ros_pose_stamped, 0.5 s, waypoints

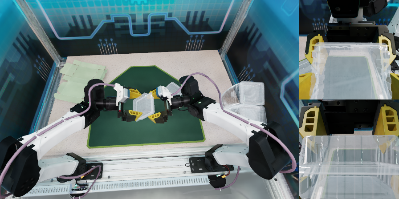R 210 -27 215, -1 97 -24, 100 1 0, 92. L 211 17 239, 0 -99 -16, -100 0 1, 82. Camera -136 -6 824, 53 -3 -85, -6 -100 0
right_pose: {position: {x: 0.2104, y: -0.0273, z: 0.2153}, orientation: {x: -0.554, y: -0.559, z: -0.433, w: 0.439}}
right_gripper: {position: 0.0922}
left_pose: {position: {x: 0.2112, y: 0.0172, z: 0.2389}, orientation: {x: 0.541, y: -0.538, z: 0.456, w: 0.458}}
left_gripper: {position: 0.0821}

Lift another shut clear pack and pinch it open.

right_pose: {position: {x: 0.2103, y: -0.0269, z: 0.2150}, orientation: {x: -0.555, y: -0.559, z: -0.432, w: 0.439}}
right_gripper: {position: 0.0665}
left_pose: {position: {x: 0.2112, y: 0.0172, z: 0.2385}, orientation: {x: 0.542, y: -0.538, z: 0.455, w: 0.458}}
left_gripper: {position: 0.0683}
